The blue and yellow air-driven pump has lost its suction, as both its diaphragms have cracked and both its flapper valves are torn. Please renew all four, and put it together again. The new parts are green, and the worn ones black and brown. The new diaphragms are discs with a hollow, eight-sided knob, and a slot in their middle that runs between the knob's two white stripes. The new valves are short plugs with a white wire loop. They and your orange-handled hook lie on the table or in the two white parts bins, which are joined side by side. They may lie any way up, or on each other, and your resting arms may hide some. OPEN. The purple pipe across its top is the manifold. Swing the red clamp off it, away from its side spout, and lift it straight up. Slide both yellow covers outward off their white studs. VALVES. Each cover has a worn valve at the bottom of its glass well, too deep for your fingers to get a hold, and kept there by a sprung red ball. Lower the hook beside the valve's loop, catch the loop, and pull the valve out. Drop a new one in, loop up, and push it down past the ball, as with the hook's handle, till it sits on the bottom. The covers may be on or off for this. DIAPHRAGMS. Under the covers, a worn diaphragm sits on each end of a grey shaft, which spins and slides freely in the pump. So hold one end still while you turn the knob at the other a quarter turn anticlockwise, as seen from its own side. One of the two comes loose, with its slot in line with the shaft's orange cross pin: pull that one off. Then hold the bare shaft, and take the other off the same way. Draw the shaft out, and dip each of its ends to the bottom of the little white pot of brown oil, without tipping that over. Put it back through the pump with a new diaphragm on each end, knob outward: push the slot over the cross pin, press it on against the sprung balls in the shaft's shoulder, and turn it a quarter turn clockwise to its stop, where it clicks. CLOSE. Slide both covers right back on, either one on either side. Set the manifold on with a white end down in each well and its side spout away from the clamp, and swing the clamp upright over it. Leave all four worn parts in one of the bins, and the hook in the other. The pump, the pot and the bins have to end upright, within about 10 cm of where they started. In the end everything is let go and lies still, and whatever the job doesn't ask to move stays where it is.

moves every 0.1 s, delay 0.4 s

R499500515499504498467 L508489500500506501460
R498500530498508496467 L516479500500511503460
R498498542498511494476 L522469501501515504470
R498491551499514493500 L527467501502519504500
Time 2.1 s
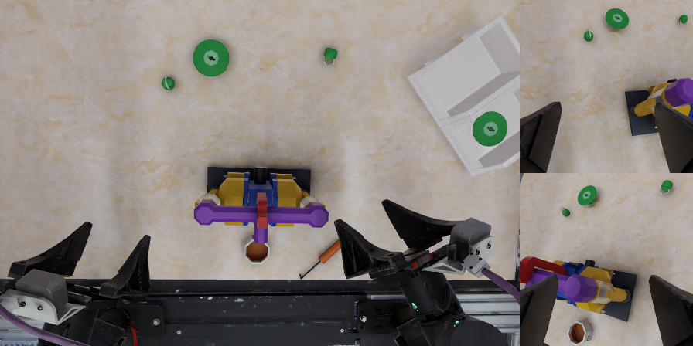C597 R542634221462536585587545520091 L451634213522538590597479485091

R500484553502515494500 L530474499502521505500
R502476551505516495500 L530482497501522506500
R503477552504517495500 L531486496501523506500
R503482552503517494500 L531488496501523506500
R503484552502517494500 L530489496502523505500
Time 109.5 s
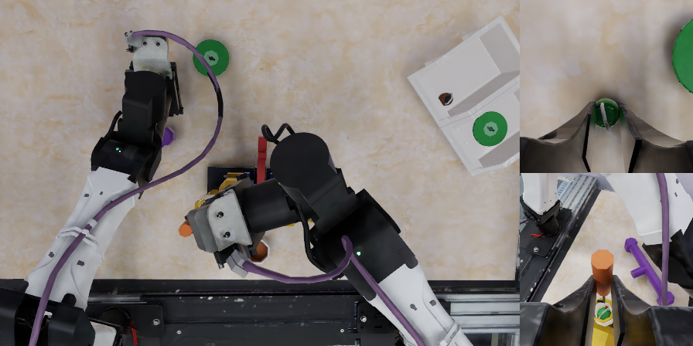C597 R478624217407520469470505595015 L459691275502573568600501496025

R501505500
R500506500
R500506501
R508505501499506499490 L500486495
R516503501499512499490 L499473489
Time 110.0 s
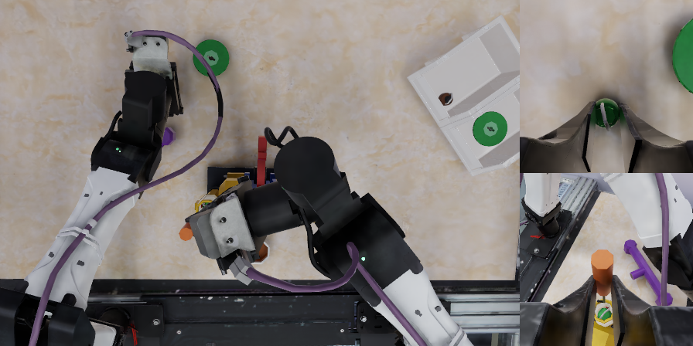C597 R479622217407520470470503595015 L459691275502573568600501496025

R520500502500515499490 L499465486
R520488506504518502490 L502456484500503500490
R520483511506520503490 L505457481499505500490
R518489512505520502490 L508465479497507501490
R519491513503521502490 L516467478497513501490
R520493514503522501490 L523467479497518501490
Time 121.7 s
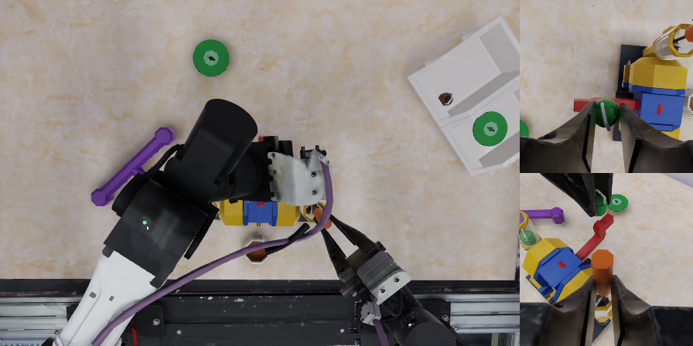C597 R526639218438519576577499563015 L509642236569573503506498400025

R499490502
R499488501
R500486501
R500485500
R501484500
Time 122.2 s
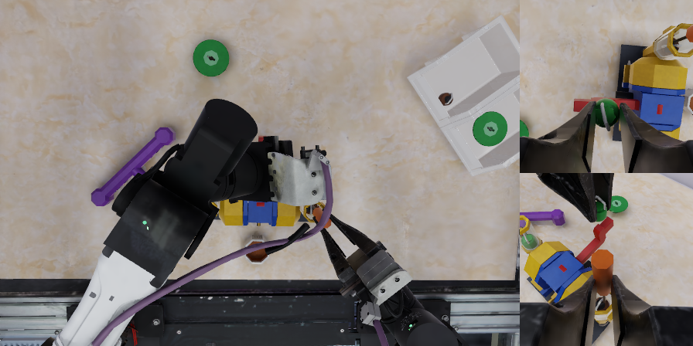C597 R525638218438520576577500563015 L509642236569573503506498400025

R501482500
R501480499
R501480500
R500481500502500503490
R500481500502500503490
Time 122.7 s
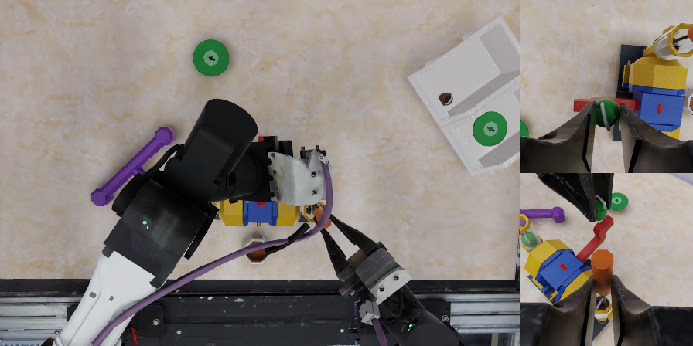C597 R525637218438523576577500563015 L509642236569573503506498400025

R500481500503500503490
R500481500503499504490
R499481500503499504490
R499482500503499504490
R500486500502500503490
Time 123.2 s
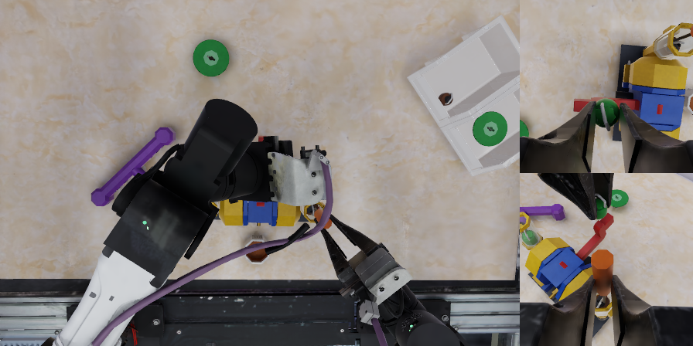C597 R526637218439524575577500563015 L509642236569573503506498400025

R501495500
R501504500
R500507501
R499507500
R500507500
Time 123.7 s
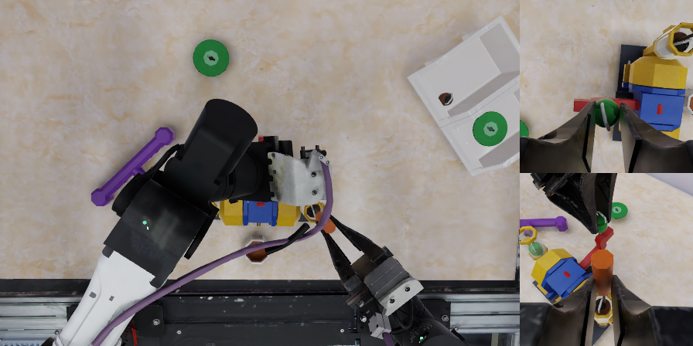C597 R525630218438518576577500563015 L509642236569573503506498400025

R500507500
R500507500
R500507500
R500506500
R500505500
R501505500
R501504500
R501504500
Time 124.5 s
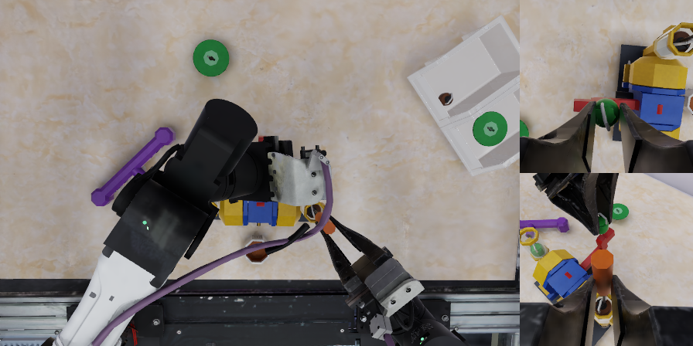C597 R525631218437519576577501564015 L509642236569573503506498400025

R501504499
R501501498500500499490
R502497498
R502492497502500500490
R502489497
R502484497
R503481498
R503474499
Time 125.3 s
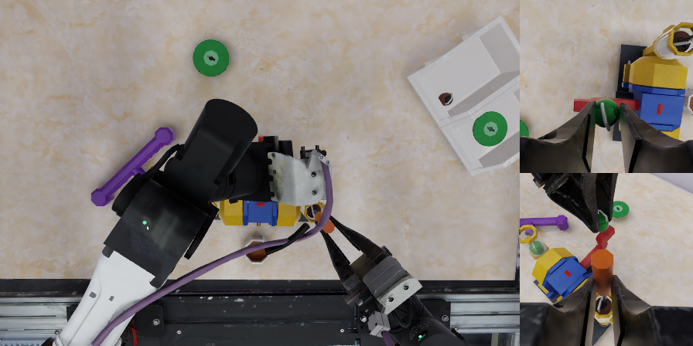C597 R525632218438520575577501564015 L509642236569573503506498400025

R502466499
R502461498
R502461498
R502472498
R502484499
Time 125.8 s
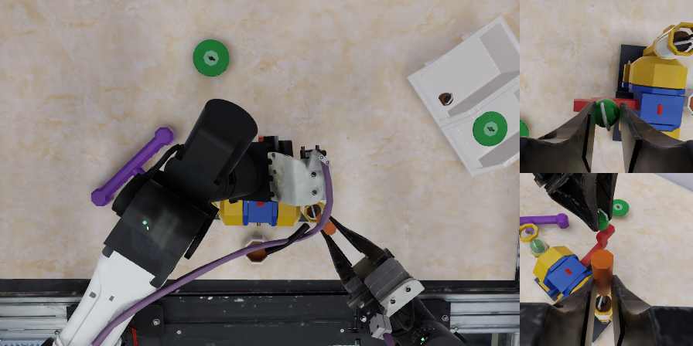C597 R526629217438521575577501564015 L509642236569573503506498400025

R501493499
R501495499
R501493500
R501491500
R500490500
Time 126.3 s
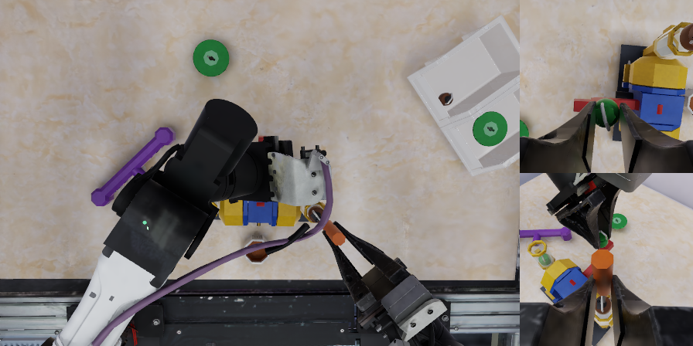C597 R526621217437519576577501564015 L509642236569573503506498400025

R500491500
R500495500
hold
hold
hold
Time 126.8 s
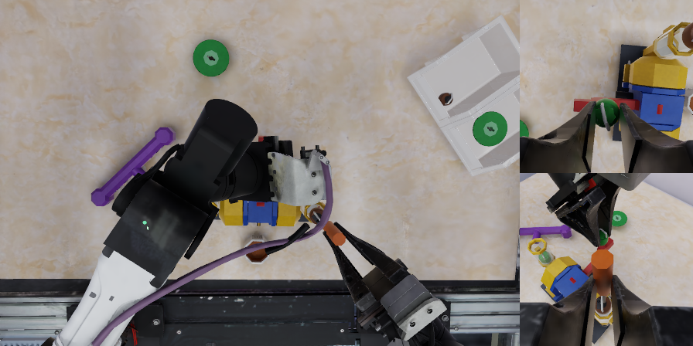C597 R526619217437519576577501564015 L509642236569573503506498400025

hold
hold
R511498510500505499490
R523497521500510500490
R529496526500513500490
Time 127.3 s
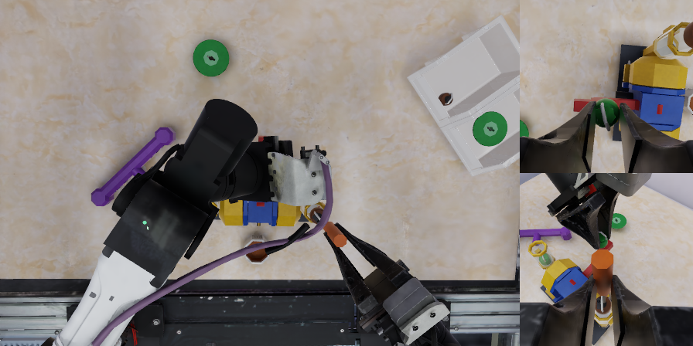C597 R526619217437519576577500564015 L509642236569573503506498400025

R535494531500516500490 L509498491
R534493530500516500490 L518497481
R532493528500514501490 L522496477
R535494530499515501490 L526494473
R536495530499516501490 L526491475503498499490
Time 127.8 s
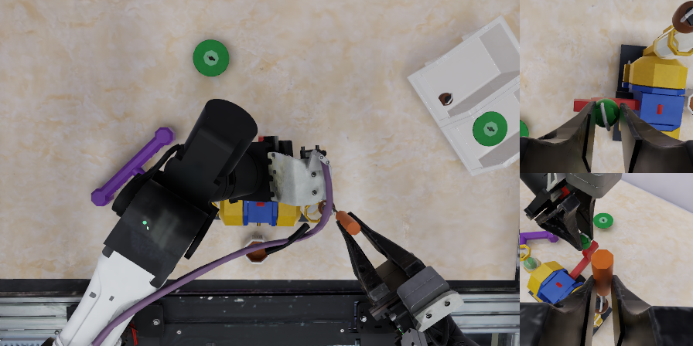C597 R533619223446519582583500556015 L509642236569573503506498400025

R532494528500515501490 L523491479503497499490
R533496529500515501490 L525493478503497499490
R535497530500516501490 L526495478502496499490
R535495530501516502490 L523496481502496499490
R536497531502516502490 L517501488502496499490
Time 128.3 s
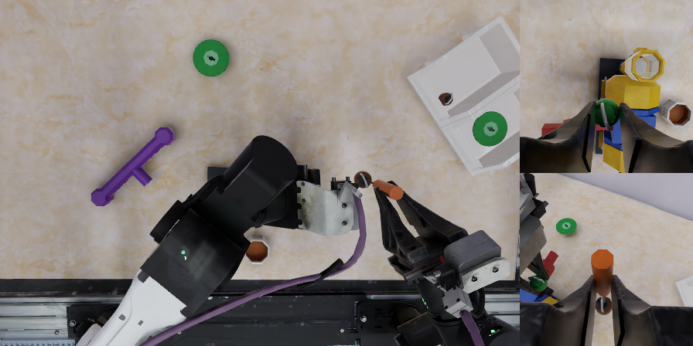C597 R545617234462520590592499539015 L519643224568574499503497400025

R536498531503516503490 L509504497502496498490
R534498529504516503490 L504506503503496498490
R534501530504516503490 L502501505503496498490
R534503530505516504490 L503495505503497498490
R533503528505515504490 L503490505504498497490
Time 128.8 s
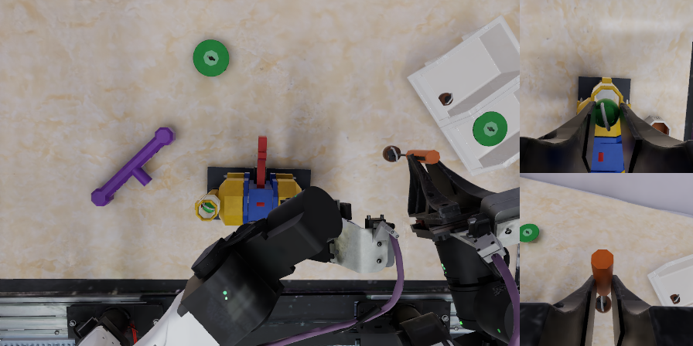C597 R557620244479524595598497522015 L528645215567574499502496400025

R535508528504516504490 L502490504503498497490
R534512528504516503490 L501491504503499498490
R532514526504515503490 L501491503503499498490
R534517526503516503490 L501493502502499498490
R535519526503516503490 L501494502
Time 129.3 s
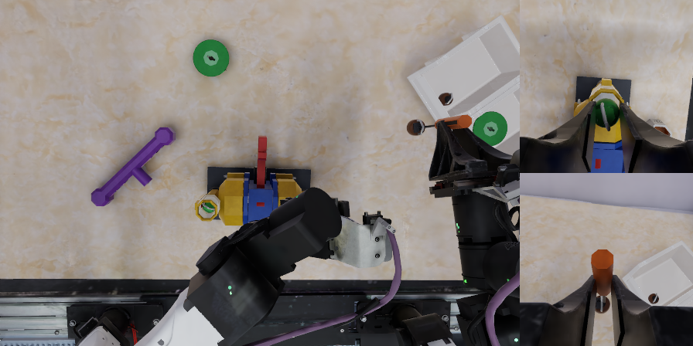C597 R568624254496524597600497505015 L528647216567574501505497400025

R534519523503516503490 L501496501
R535521524503516503490
R536519524504517503490 L500502500
R535515523505516503490 L500502500
R534520522505515503490 L500502500
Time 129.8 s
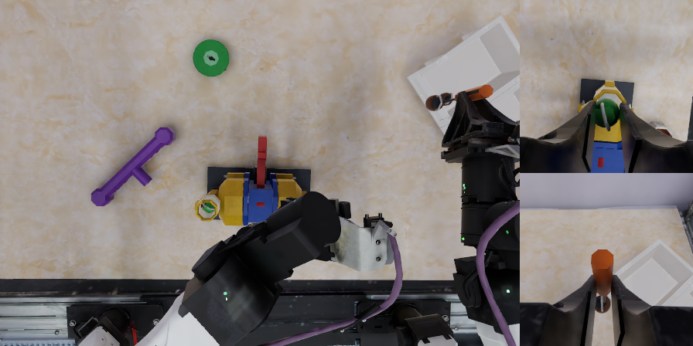C597 R578632264513524596599496488015 L528645216568573503506499400025

R532520521506514503490 L500502500
R526512517507511503490 L500502500
R519516510506509503490 L500502500
R513517504506506503490 L500502500
R510519501506504503490
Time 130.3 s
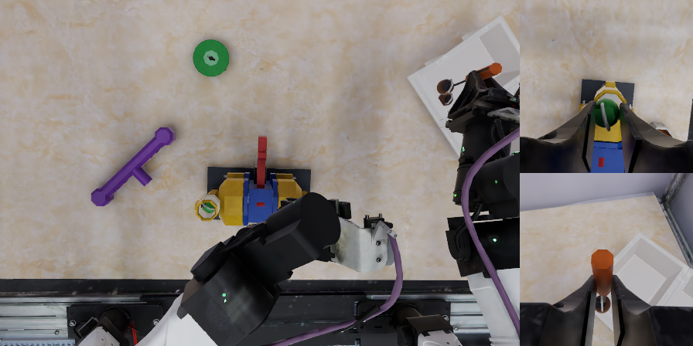C597 R588643272527525593596495473015 L528645216569573503506499400025

R508520499503503502490
R508520498502503502490 L500502500
R508516498503503502490
R508516497503503502490 L500502500
R508518497502503502490
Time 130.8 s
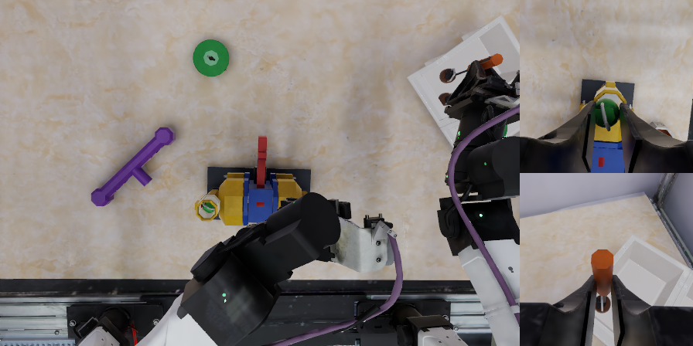C597 R591650275532523592595496468015 L528645216569573503506499400025

R508517497501503502490
R508515497501503502490
R508514496501502502490
R508515495501502502490
R508514495501502502490
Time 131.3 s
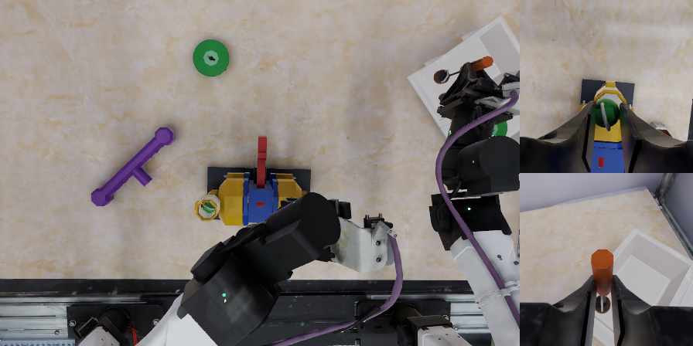C597 R591654276532521592595497468015 L528645216569573503506499400025

R507511496501502502490
R507508496501502502490
R507507496501502502490
R507507495500502502490
R507508495500502502490
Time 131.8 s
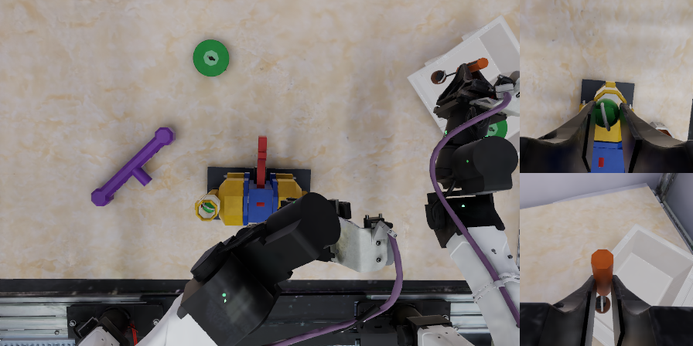C597 R591657276532521592595497468015 L528645216569573503506499400025

R507508496500502502490
R505504498
R502501500
hold
hold
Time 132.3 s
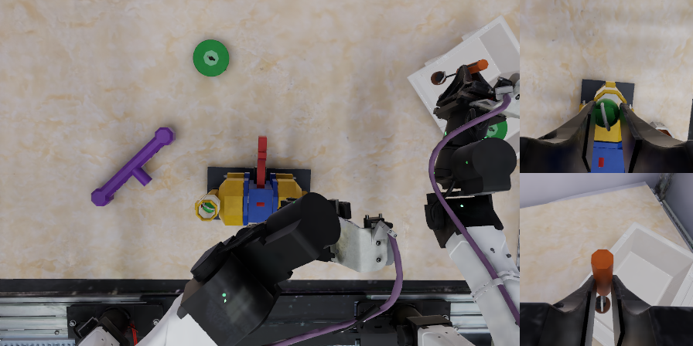C597 R592658275533521592594498466015 L528645216569573503506499400025

hold
hold
hold
R500507500 L500503499501500500490
R500512500 L500504498
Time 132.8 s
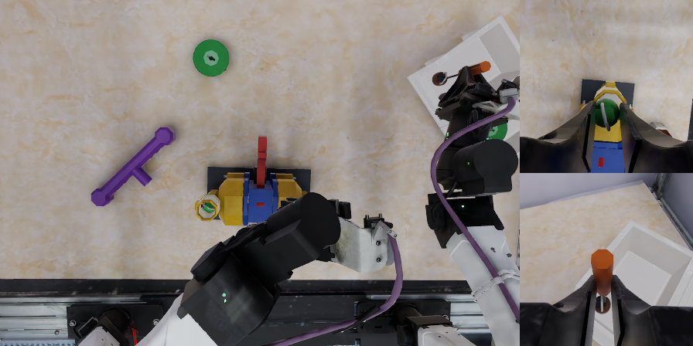C597 R593658275534520592594499465015 L528645216568573503506499400025

R501516501 L500505497502501500490
R501514501 L501501497503501499490
R501509502 L503497498504501498490
R501501502 L501496499504501498490
R501500503 L500493500504500498490
R501502503 L498493499503500499490
R501505502 L497493498
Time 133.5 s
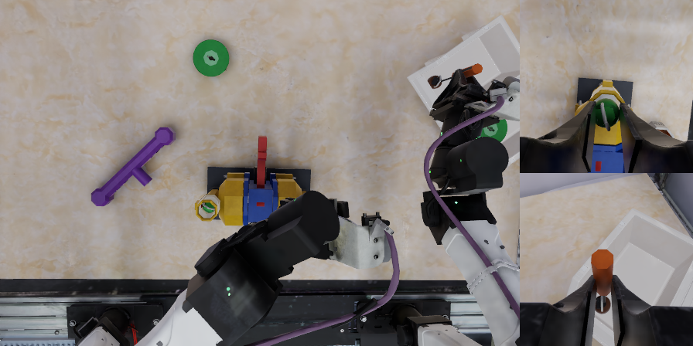C597 R593665275534523591594498465015 L528649215567574502505498400025

R501507501 L497493498
R501504501 L497493498
L497493498
R500498502 L498494499
R500498501 L498494500
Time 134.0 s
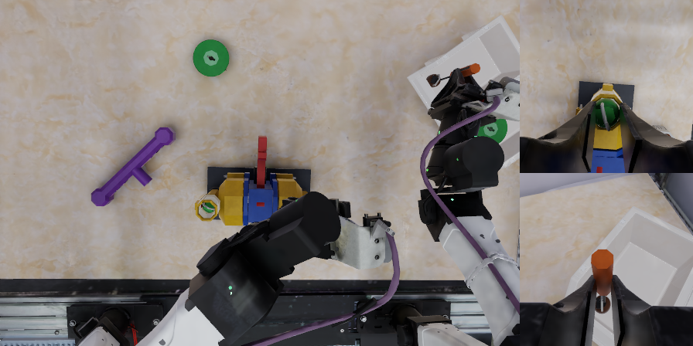C597 R593667275534522591594499465015 L529649216568573503505499400025

L499495500
L499496500
hold
hold
hold
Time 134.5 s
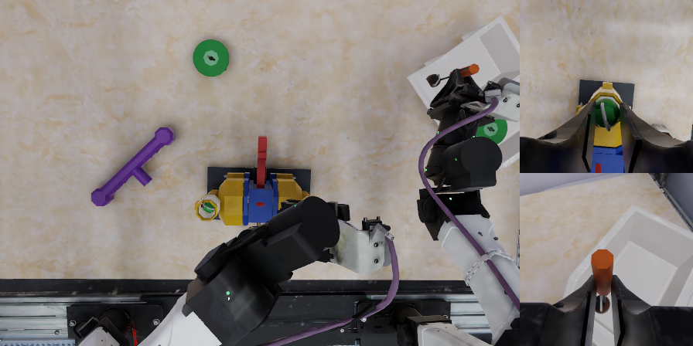C597 R594667275534521592594499465015 L528647215568573504505501400025

hold
hold
hold
R503499499 L501502500
R505499498 L501504501
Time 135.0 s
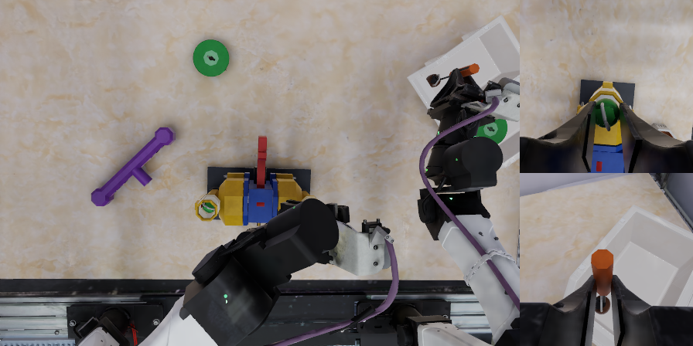C597 R594667275534521592594499466015 L528647215568573504505501400025

R508500497 L501504501
R508499497 L501504501
R508498497 L501504501
R507496497 L501503501
R504485497 L501502501
R502474498
R499464500
R498458502
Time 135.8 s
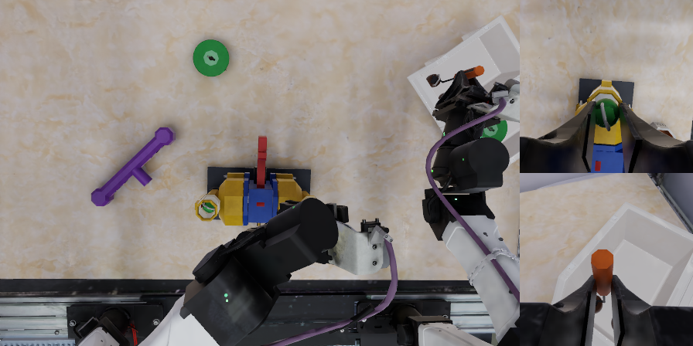C597 R597668274534522591594499465015 L528648215568573504505501400025

R498458505
R498464507
R497471505
R497475504
R496474504
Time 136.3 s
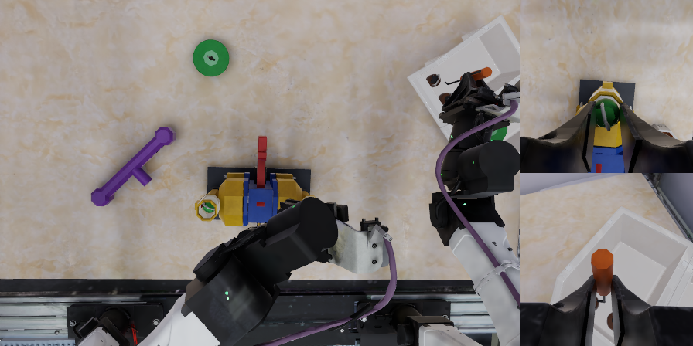C597 R598662274534522591594500465015 L528649215568573504505501400025

R497471504
R497469505
R497468505
R497471504
R497474502
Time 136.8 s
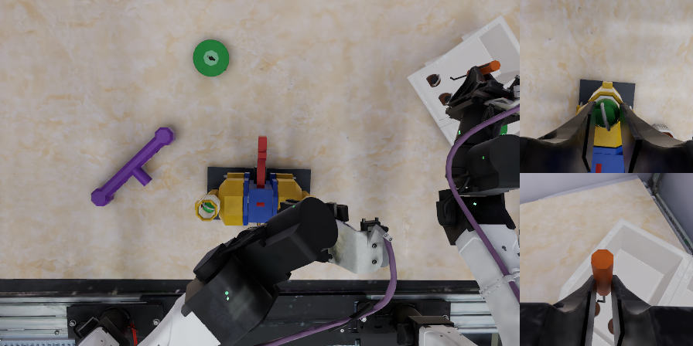C597 R598659275534524591594499465015 L528649215568573504505501400025

R497477501
R497478501
R497477501503500499490
R497476502503500499490
R497477502504500499490
